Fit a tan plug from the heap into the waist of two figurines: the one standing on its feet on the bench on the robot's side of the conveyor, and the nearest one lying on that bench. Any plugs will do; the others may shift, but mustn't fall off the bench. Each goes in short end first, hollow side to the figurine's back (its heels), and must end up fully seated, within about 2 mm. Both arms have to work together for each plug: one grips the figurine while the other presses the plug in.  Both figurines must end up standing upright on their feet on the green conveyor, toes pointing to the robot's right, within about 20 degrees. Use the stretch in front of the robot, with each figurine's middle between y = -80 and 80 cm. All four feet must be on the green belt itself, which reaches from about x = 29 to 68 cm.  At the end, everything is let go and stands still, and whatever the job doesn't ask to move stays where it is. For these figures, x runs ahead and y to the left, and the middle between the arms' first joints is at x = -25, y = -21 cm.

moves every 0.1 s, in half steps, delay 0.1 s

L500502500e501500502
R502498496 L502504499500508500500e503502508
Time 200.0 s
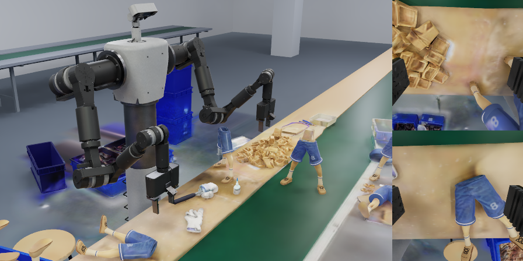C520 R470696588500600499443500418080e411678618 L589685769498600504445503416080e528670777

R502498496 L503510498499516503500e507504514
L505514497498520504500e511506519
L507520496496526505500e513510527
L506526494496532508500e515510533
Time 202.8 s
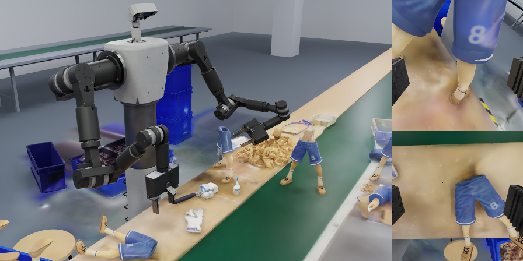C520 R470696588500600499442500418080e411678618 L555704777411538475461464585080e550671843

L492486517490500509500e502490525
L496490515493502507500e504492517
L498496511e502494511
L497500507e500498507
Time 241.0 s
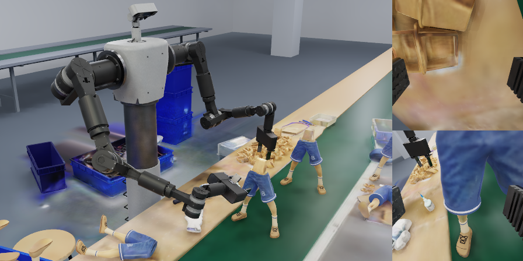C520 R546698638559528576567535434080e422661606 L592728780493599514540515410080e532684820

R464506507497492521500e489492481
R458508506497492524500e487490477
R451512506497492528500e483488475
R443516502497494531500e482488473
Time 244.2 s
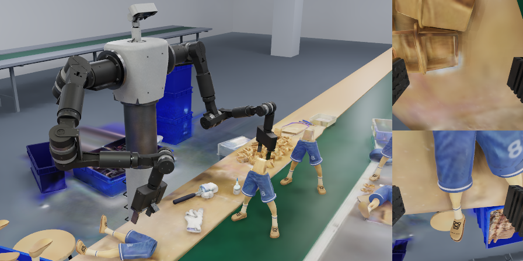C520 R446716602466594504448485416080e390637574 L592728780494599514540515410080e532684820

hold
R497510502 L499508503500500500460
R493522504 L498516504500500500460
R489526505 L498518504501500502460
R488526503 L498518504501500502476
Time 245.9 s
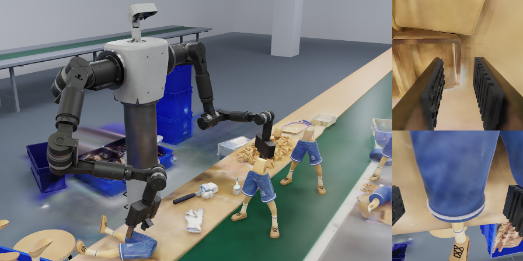C520 R440734603467594504447486416080e384643576 L591741782493599513540515410023e528686823

R489524502 L498516504
R489520502 L499514503
R492518503 L499514503
R494516502 L499512503
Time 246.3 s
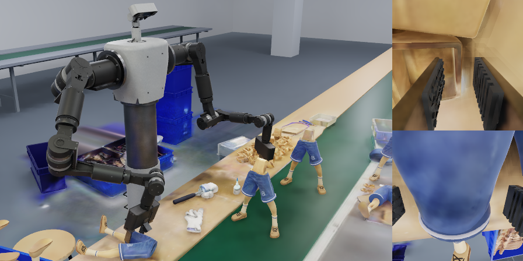C520 R438739603467594504447486416080e383645577 L591744783493599513540515410023e527686824

R494512502 L499508503
R496510501 L499506503
R497506502501500502460 L498504501501500502477
R498502501500500500460 L500502500501500502477
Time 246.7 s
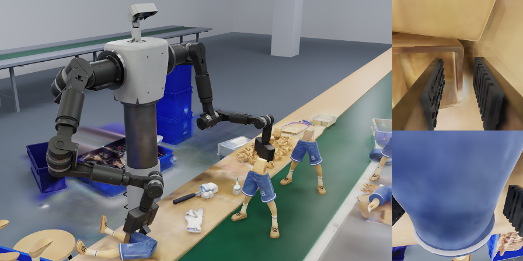C520 R437741603467594505447486416072e383646578 L591746783493599514540515410016e527686824

R501500502500500500460 L502500499500500500492
R500500500500500500460 L500500500500500500495
R500500500500500500460
R498500501500500500460
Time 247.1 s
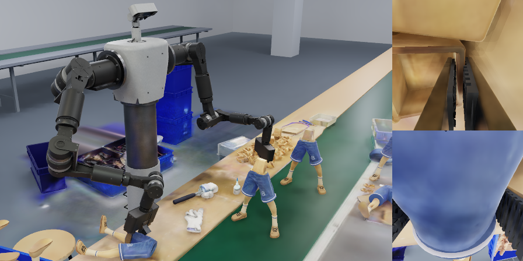C520 R437742603467594504447485416063e383646578 L590746784493599514540516410005e527686824

R500486500 L500482500
R500472500 L500464500
R502448499 L501434497
R501430497 L502410499
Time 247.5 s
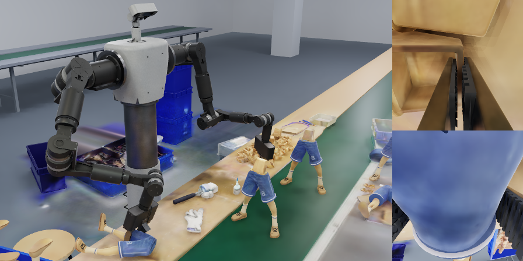C520 R437738604466594505448485416063e383644577 L590741784492599515540517410004e528686824

R504432495 L505412497
R504438495 L505420497
R503464498 L503456498
R503488498 L503486498
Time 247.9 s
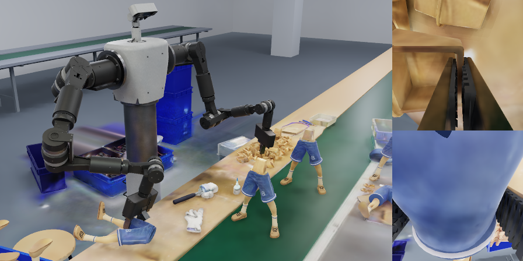C520 R437725604467594505448486416063e382639574 L590725784492599515539516410004e531684822

hold
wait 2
R514492500500492493490 L493490486494508506497
R528482503497484485490 L485482474491514511497
R540472502495478479490 L481472462486520515497
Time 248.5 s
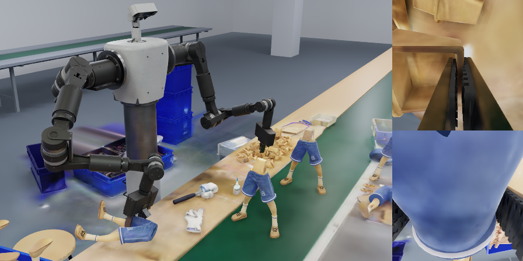C520 R439723604470595503450487414063e382638573 L589723782490599513536515408004e532683821

R548466504496474476490 L478466452482524520497
R552464501497474473490 L475462449479526519497
R553464503495474472490 L475462449478526517497
R550464502494474473490 L475462449478524517497
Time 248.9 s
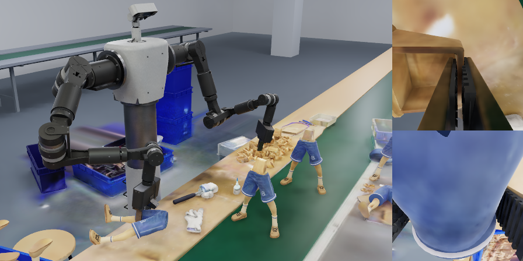C520 R449717605488599497465493407063e381634571 L584716773478598502516506402004e536681816

R550462502495474475490e495466486 L476462451478524517497
R550464502497474473490e494462485 L476464451477524516497
R550462500494472473490 L474464450476524514497
R549462501495472475490 L474462450476524514497e500490461
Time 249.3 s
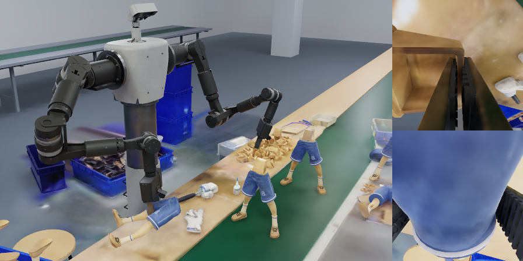C520 R460709606509599493482495402063e379629569 L578709763466593491498490401004e538679810

R549464505495474475490 L475462449473524513497e500490461
R550464502495474475490 L474462447470522513497
R550464502497474473490e486466490 L474464450472520512497
R549464501497474473490e485462488 L474464450472520512497
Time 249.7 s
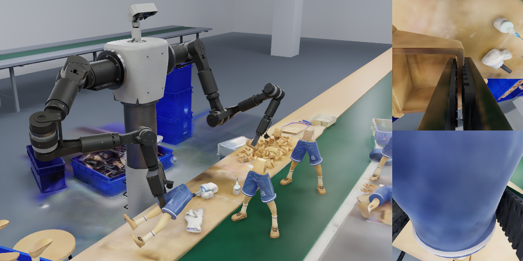C520 R471702607530595494502494400063e376625568 L572701752454587480483469406004e538677804

R548462499493474476490 L474464450471522510497
R549462501494474473490 L474464450470520509497
R548464504495474472490 L474462450470520509497
R547466502495476475490 L474462450470520509497
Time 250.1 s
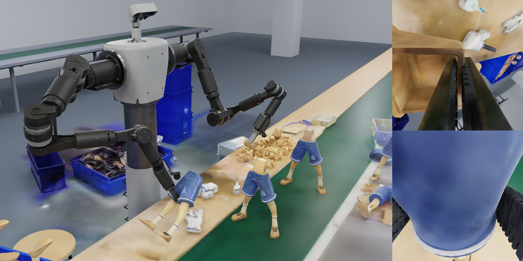C520 R483694608550587499520488403063e373620566 L566694742444577470472448419004e538675798

R548468504496474476490e494474494 L475462452468518510497
R548466504495474475490e494472494 L475464452467516508497
R549462498494476473490 L474464450466516506497
R549464501495474475490 L472464451466514506497
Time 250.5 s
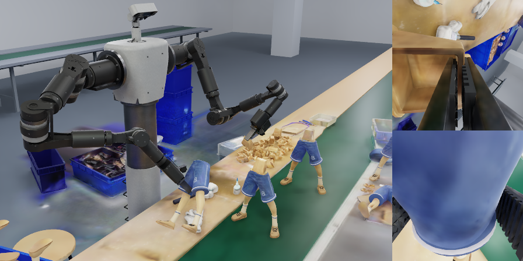C520 R493687610565576508535479409063e371616565 L561686732435565461465429439004e537674793

R549466501495474475490 L472464451466514506497e498500494
R550466502495476475490 L472464451465514505497e499500498
R548468504496476476490e511492498 L474466455466512504497
R548468504498474475490e514498500 L473464453465510502497
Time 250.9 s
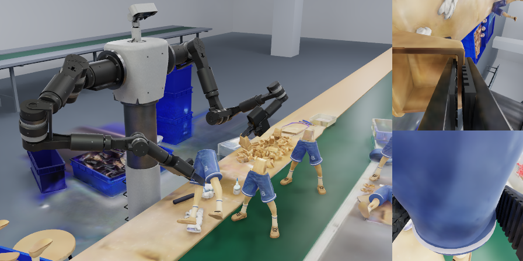C520 R503679611576562520548468418063e370616565 L555678722428551453463415464004e536673791

R550466500497474473490 L472464451463510503497
R552468501497476473490 L472464451463510503497e493502497
R549470505498476475490 L472464451463508503497e497504502
R544474504497480478490 L477472462469506501497
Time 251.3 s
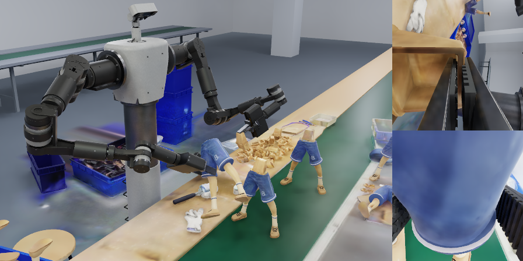C520 R514671612581548534556455431063e373621567 L550670711424536446463408492004e534673788

R539476505499482481490 L478474464472504502497
R531482506500484486490 L483478471477504501497
R525486505501488487490 L485482478484502501497e505504514
R514492503500496493490 L492490488491500501497e512506521
